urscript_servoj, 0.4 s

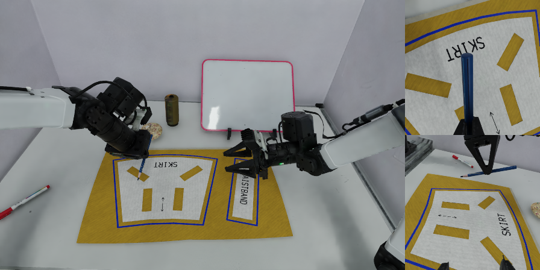R joints 27 100 41 33 -56 -36, 285 -98 135, 6 97 -25, 98 -1 21, 40. L joints -40 97 71 -34 1 -22, 320 131 130, 37 -33 -87, -36 -91 20, 6. Camera -178 16 620, 76 -6 -65, -5 -100 4
servoj([0.4737, 1.7406, 0.7070, 0.5692, -0.9821, -0.6210]) # right
rq_move(148) # right
servoj([-0.6998, 1.6935, 1.2355, -0.5959, 0.0171, -0.3863]) # left
rq_move(239) # left

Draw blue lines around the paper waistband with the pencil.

servoj([0.4206, 1.9311, 0.7537, 1.0343, -1.2026, -0.2020]) # right
servoj([-0.5322, 1.6644, 1.2138, -0.8814, 0.0431, -0.3546]) # left
rq_move(255) # left
